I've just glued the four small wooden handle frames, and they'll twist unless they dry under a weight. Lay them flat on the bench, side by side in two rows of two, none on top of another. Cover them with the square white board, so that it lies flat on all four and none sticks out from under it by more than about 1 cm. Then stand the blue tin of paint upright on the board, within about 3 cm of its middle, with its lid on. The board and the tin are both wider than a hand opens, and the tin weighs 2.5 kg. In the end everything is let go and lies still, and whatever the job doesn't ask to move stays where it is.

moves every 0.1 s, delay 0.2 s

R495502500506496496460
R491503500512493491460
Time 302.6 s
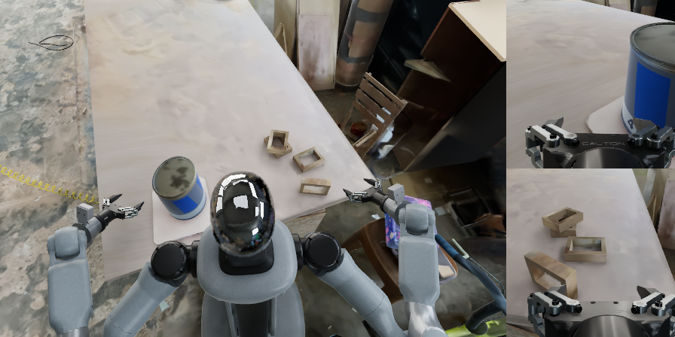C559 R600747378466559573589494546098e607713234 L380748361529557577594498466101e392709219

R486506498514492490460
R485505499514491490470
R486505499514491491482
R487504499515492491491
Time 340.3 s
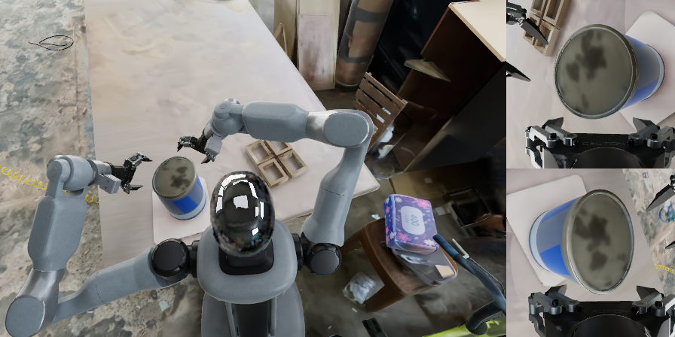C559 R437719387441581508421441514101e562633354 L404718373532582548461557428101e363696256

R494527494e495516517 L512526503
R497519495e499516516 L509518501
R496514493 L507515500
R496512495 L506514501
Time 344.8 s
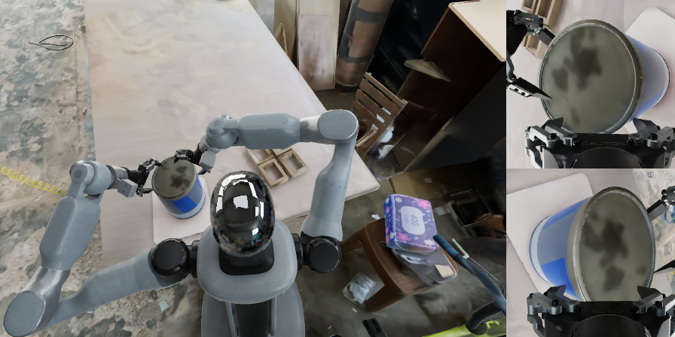C559 R432731383443581508420442514103e562650368 L410729376532582547459556428101e363696258

R487470501500500506500 L521479515503505495500
R488471507500500506500 L522480521504505495500
R489474514500500506500 L524484527503505496500
R489476518500500507500e504508504 L525486531503505497500
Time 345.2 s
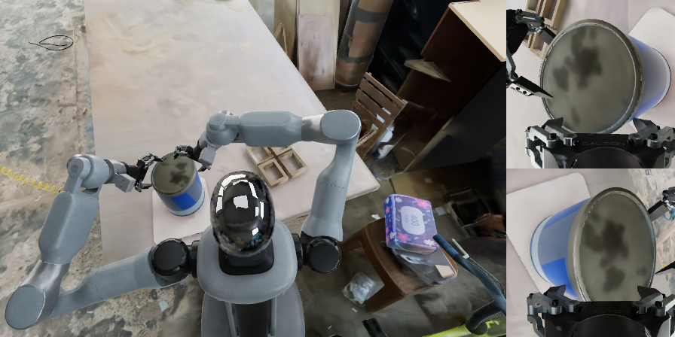C559 R434728386443582509420443516103e564650368 L411725380534582546458557429101e361696264

R492480523500500506500e505510505 L526487535503505496500
R492480524500500506500 L526487537503505495500
R490479524500501506500 L524486538504505496500
R491481525500501506500 L526487538503506496500
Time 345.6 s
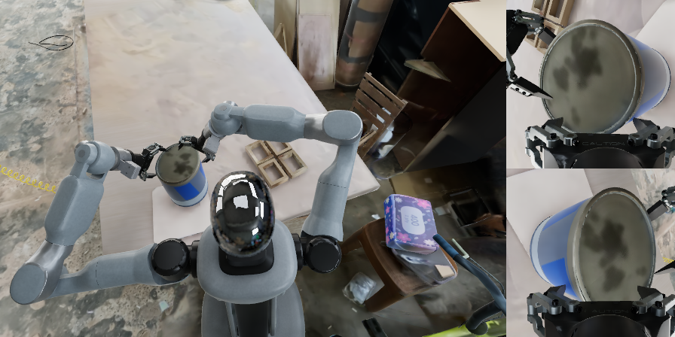C559 R437727397443581511421442518103e565653369 L414724392535582545456557430101e358697278

R492483525500500506500 L529487538503507496500
R492483525500501506500 L531488538503507496500
R492483524500501506500 L532488538503507496500
R491483523500500506500e498510506 L533488537503507495500e504493541
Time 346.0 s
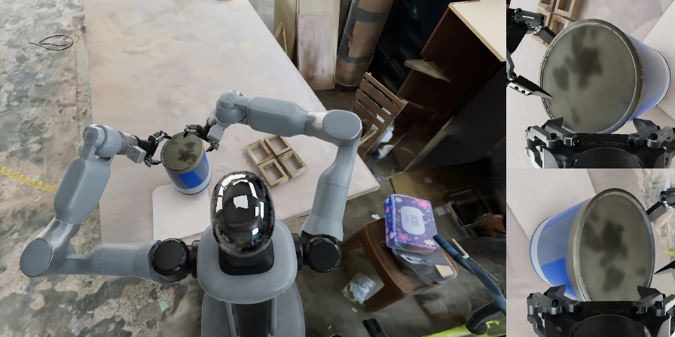C559 R441727412443581513422442522103e566656370 L418724407536582544453557433101e358697296

R490483524500500506500e496511506 L533488537503507495500e506491539
R488482523500501506500 L532487538503506495500
R487480523500500506500 L532486539503506495500
R486481522500500506500 L532486538504507495500
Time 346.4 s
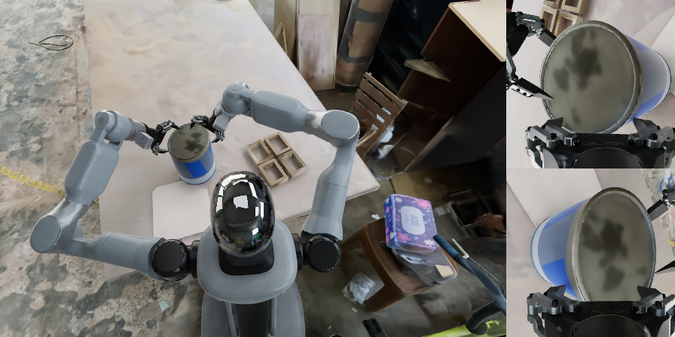C559 R445728423444581515423442525103e566659372 L422725419538582542450557434101e360696308

R486485522500500506500 L534486538504507495500
R486486521500500506500 L535486538503506495500e513489536
R486486521500500506500 L536486537503506494500e515487535
R485485520500499506500e488511507 L536485536504507494500
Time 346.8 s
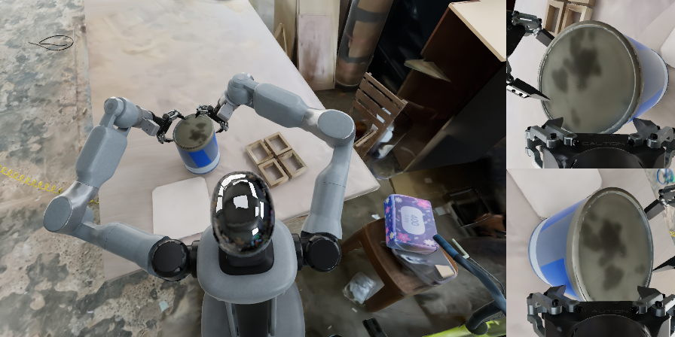C559 R449728437444581517424442528103e564662374 L426726433539582541448556436101e364695320

R483486517500499506500e488512506 L536485532504506494500
R500500500500500500500 L500500500500500500500
R500500500500500500500 L500500500500500500500
R495499498 L501503500
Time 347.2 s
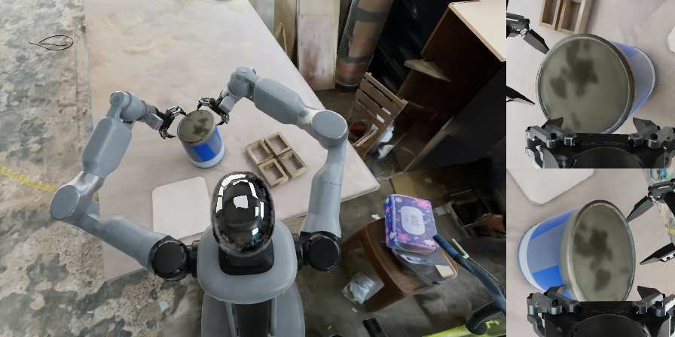C559 R449727444443580518425440529103e561666376 L423729438538583540448555435101e366693325

R488493499500499503500 L491506497
R490495496 L500503499
R491496496 L501503499
R491496496 L500503499
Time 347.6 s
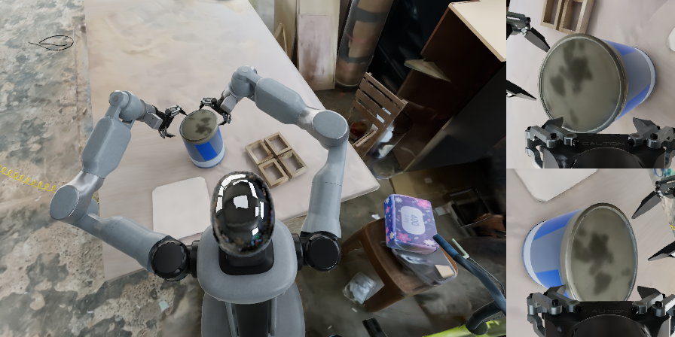C559 R450728445444581518425441529103e561666376 L424729438538583540447555436101e366693325

R491496496 L500502499
R491496496
R491496496
R491496496
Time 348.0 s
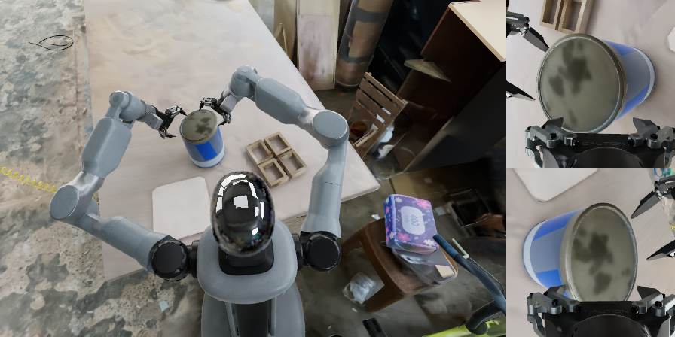C559 R450728445444581518425441529103e562666376 L424729438538584539447555435101e365693325

R501496499 L491501495498498500500
R511496503 L482500490496496499500
R520496505498502501500 L475499482495495499500
R524497507496505499500 L472497478496495499500
R526501507496505498500 L474497477496495499500e492491476
R521501495496506498460 L476498476495495499500e493489477
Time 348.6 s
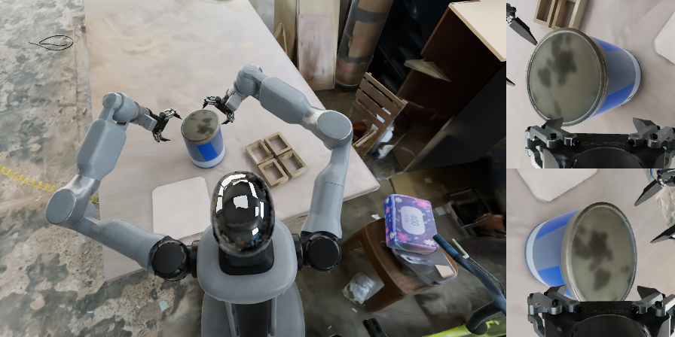C559 R456727445443580517426441532102e566666375 L415730431536586536451550429101e364693320

R518501483495508497460 L475501474494494500500
R514501472494507497460 L473502473493493500500
R509502479496504497460 L483499482496495499500
R509503478496504497460 L485503482496495499500
